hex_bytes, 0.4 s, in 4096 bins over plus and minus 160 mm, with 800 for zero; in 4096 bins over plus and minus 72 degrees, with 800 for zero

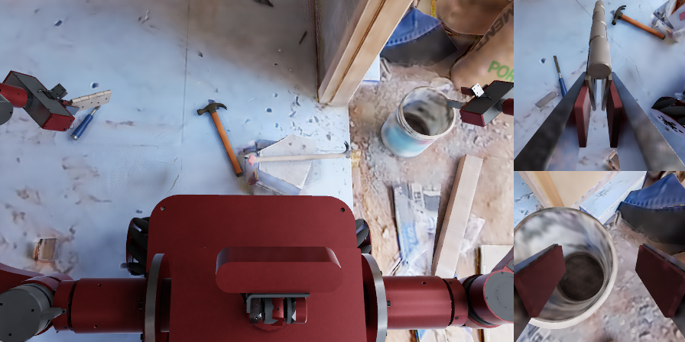R 702 1234 586, -42 75 50, 77 0 64, 60. L -416 1087 457, 35 90 25, 71 -8 -70, 11. Camera 1479, 6 96 26, 100 -6 0

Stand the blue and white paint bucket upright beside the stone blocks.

7B28DD7F07E17F181F58F800800800800800800FFF
